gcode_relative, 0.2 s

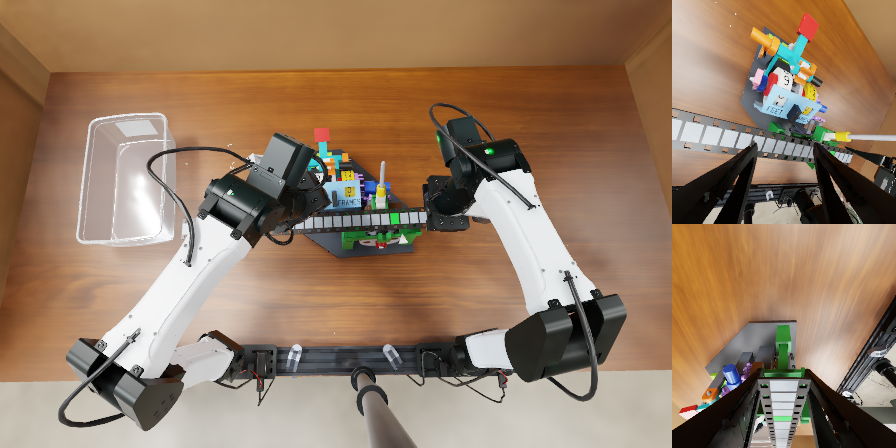R 271 -170 171, -1 15 -99, -100 -2 0, 44. L 285 67 231, 36 -29 -89, 38 -82 42, 59. Camera 29 18 894, 30 0 -95, -1 -100 -1

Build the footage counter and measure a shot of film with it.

T1 G91 G1 X0.7 Y-0.6 Z-0.2 A0.0 B0.1 C0.1 S0.0
T2 G91 G1 X-0.7 Y-2.9 Z1.1 A0.2 B-3.1 C-6.8 S60.1
